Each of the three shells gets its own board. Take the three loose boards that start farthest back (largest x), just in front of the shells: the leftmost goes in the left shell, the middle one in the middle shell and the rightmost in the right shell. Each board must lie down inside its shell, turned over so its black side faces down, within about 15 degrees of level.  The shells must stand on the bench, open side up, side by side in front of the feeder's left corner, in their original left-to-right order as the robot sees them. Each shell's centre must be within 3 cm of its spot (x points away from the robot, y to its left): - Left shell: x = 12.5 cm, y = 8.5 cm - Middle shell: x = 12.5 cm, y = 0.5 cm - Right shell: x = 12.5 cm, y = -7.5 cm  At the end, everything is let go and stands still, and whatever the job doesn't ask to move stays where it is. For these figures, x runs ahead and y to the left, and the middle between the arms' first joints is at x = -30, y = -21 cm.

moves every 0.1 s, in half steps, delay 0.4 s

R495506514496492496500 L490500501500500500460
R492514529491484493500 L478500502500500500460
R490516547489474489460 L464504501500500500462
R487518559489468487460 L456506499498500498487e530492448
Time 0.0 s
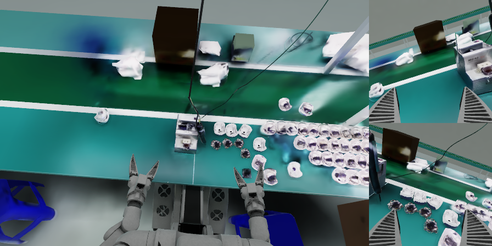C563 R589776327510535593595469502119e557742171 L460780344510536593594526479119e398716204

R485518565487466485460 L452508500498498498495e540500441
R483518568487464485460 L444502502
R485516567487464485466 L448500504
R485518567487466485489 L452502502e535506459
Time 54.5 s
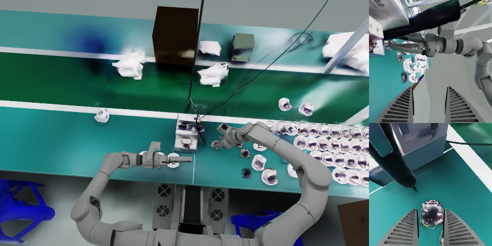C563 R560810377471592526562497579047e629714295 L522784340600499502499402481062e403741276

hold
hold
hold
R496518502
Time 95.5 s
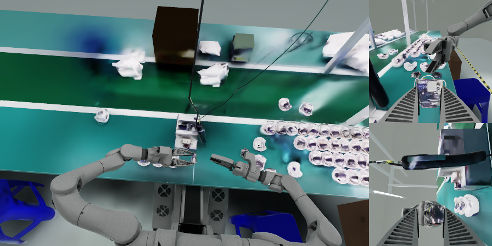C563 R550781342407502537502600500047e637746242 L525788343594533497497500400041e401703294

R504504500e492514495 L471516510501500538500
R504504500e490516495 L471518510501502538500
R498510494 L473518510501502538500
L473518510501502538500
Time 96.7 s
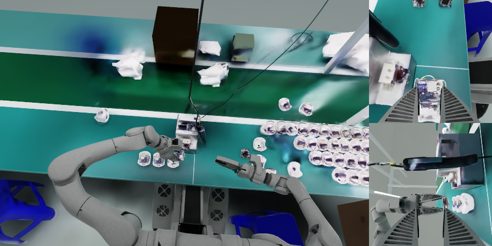C563 R555782339407502538502600499047e636748239 L503801350540592498499499400041e410681303

L494506500499500514500
Re490514499 L494506498499500512500
Re490514499 L492508497497500512500
R498504498 L492508499499500512500
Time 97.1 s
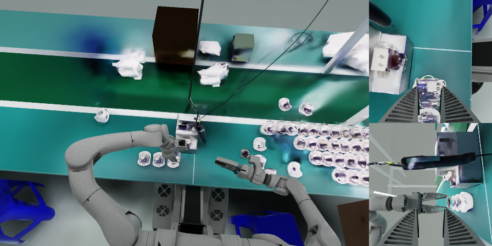C563 R555783339407503537502600499047e636749239 L497806350518598497499497400041e422678312

L492508497499500512500e541478515
L492508497499500512500e545474513
L499500508501502510500
L498502504499502508500
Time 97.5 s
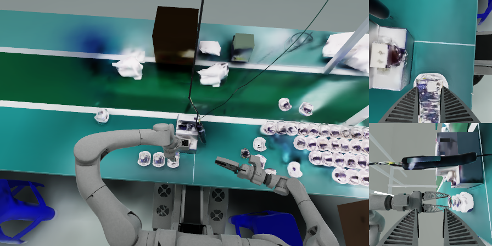C563 R555782339407502537502600499047e635750238 L495807351509600497499497400041e429676316

L498502498
hold
hold
hold
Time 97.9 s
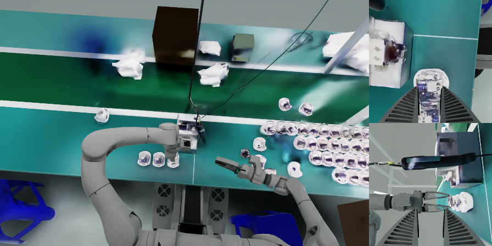C563 R555783339407503537502600499047e635750238 L494808351502600497499497400041e435673319

hold
L496526498
L494550496
L498564494
L500564496
L502548496
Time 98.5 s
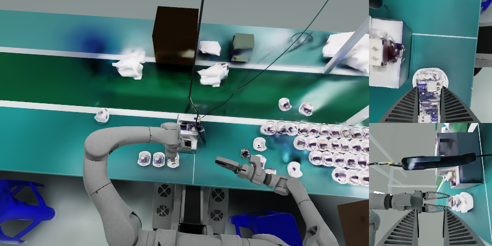C563 R555783339407503537502600499047e634751238 L493809351500600496499496400041e437674320

L504532496e515504507
L504518500e516494505
L508508503
L506504502
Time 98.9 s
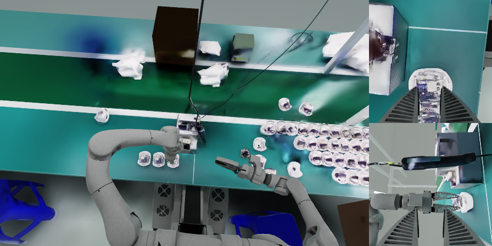C563 R555783339407503537502600499047e634751238 L492820351500600496499496400041e438679322

L504506498
L504506496
L504504496e506494502
L504504496500498500514e506494502
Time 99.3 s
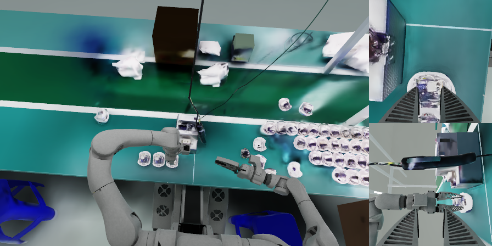C563 R555783339407503537502600499047e634751238 L492823351500600496499496400041e440680322

L504504498500498500506
L504504496
L502502498
L502502496
L502502496
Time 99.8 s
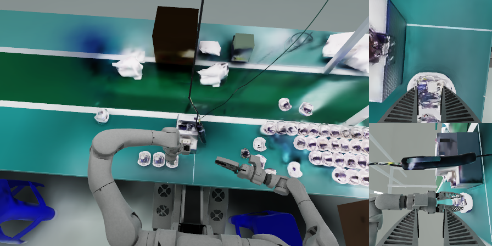C563 R555783339407503537502600499047e634751238 L492823351500600497499497400046e441679323

hold
L502484498
L502470500
L500446502
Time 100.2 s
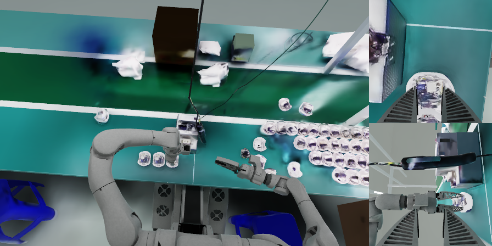C563 R555783339407503537502600499047e634751238 L492824351500600496500496400046e441679323

L498432500
L500434502502500498516
L500446502502500500516e498452480
L498470502500500500510e505466488
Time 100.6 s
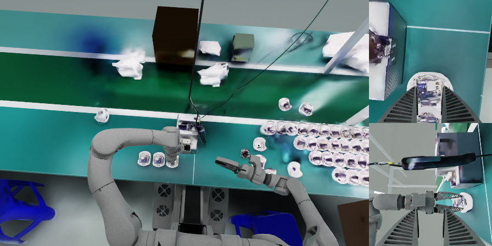C563 R555783339407503537502600499047e634751238 L492820351500600496500496400046e441677322

L502484506
L502496504
hold
hold
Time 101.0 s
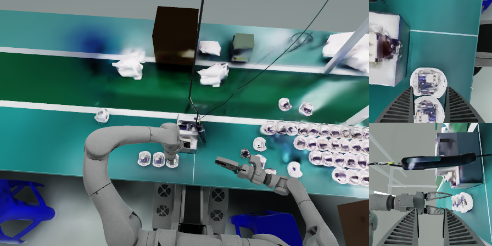C563 R555783339407503537502600499047e634751238 L492810350500600496500496400061e439670319

hold
hold
hold
hold
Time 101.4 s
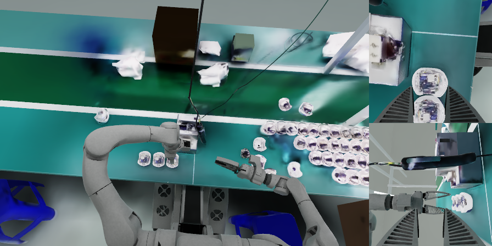C563 R555783339407503537502600499047e634751238 L492808351500600496500496400062e440668318

hold
hold
hold
hold
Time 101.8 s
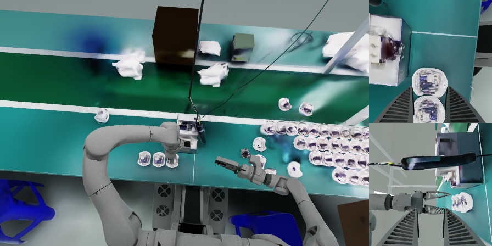C563 R555783339407503537502600499047e634751238 L492808351500600496500496400062e440668318

hold
hold
hold
hold
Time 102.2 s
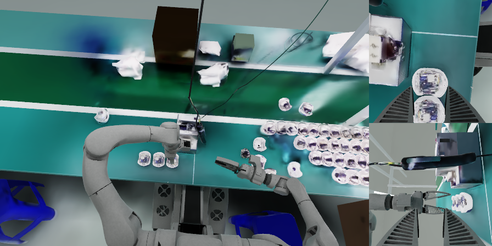C563 R555783339407503537502600499047e634751238 L492808351500600496500496400062e440668318

hold
hold
hold
